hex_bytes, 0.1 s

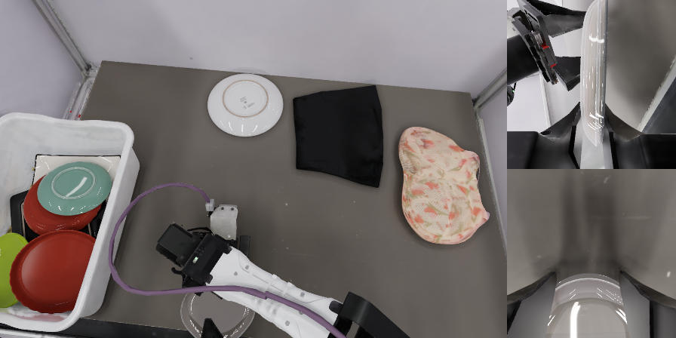R -65 753 94, 6 96 29, 100 -4 -7, 69. L -78 711 -19, 9 32 94, -4 95 -32, 19. Camera 770, 0 91 41, 100 -1 0

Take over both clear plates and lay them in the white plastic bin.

85280B79A8058007F53BD8017AB80C8167F87FCFFF
